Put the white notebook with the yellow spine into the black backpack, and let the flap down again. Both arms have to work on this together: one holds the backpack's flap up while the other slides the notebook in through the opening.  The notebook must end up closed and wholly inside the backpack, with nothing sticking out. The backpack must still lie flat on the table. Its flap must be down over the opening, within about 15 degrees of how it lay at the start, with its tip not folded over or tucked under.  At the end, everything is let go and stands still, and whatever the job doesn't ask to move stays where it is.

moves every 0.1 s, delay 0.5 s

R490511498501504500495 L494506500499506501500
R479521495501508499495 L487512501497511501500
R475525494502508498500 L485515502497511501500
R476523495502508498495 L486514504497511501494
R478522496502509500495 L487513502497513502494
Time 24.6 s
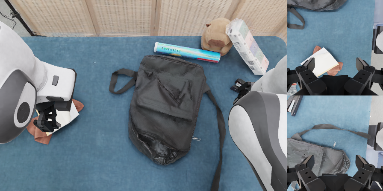C569 R570648289499600497498497400085e566559173 L446646295500600498495498400085e442560178

R478523496502508500500 L487513501497511501500
R477524496502508499496 L486514503497511501500
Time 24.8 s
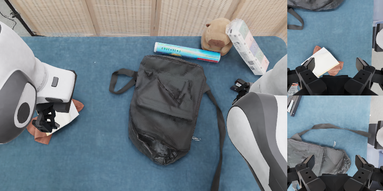C569 R566652288499600497492497400080e566559173 L444648295499600496487496401085e441559179

R476524496502509499500 L486514502497512501500
R477524496501508499500 L487513502497511501500
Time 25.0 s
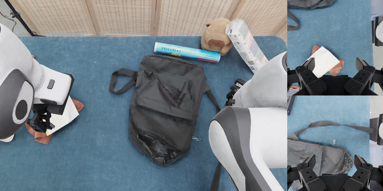C569 R561656287501600499486499401079e565560173 L441650295498600494479494402083e441558182

R477524496502508499495 L486513502498511501495
R477524496502509499495 L485513502497513502495
